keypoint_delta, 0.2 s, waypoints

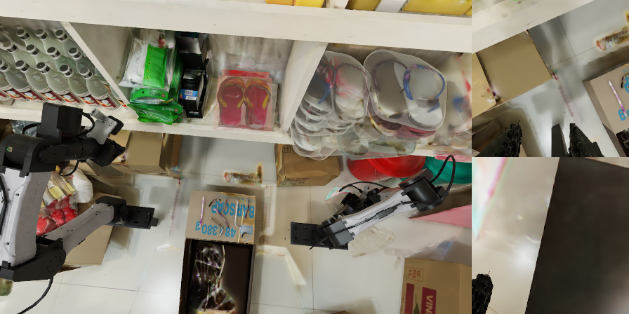R 587 1138 152, -3 100 1, 75 3 -66, 82. L -351 634 263, 23 89 39, 86 0 -50, 35. Camera 1233, 1 94 35, 100 -1 0

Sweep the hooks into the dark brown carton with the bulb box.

R501501500504499501497501506 L500500500504500498496500502
